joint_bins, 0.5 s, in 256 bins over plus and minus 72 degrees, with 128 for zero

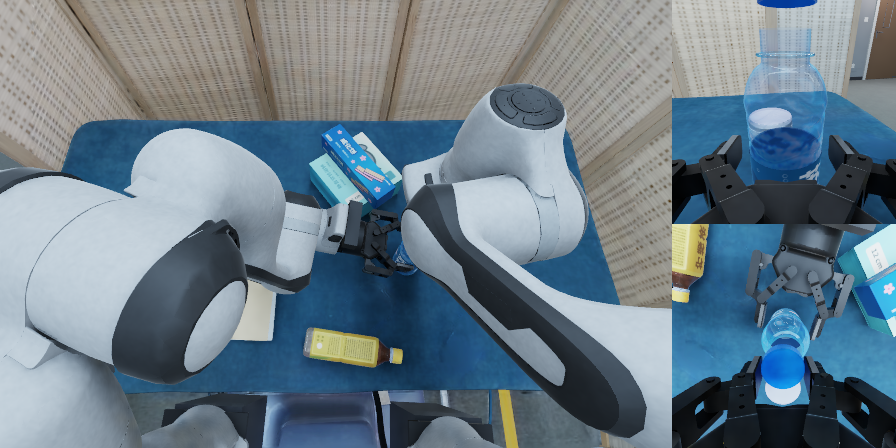R joints 19 -21 -8 -149 -4 128 -129, 395 -173 237, -1 0 -100, 99 14 -1, 37. L joints -16 30 -7 -132 -102 108 117, 398 -156 108, -10 -98 -17, -99 10 0, 76. Camera 154 5 838, 37 0 -93, 5 -100 2

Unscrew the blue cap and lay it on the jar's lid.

119 130 121 127 125 131 132 0 131 123 131 124 133 125 126 255
